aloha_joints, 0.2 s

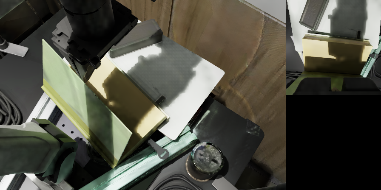R joints 4 66 69 -89 -1 3, 128 14 191, 9 3 -100, 1 -100 -3, 0. Camera 4 -207 586, 36 29 -89, 64 -77 1
[0.065, 1.145, 1.207, -1.546, -0.018, 0.057, 0.00]

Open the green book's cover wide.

[0.107, 1.027, 1.164, -1.526, 0.005, 0.017, 0.00]
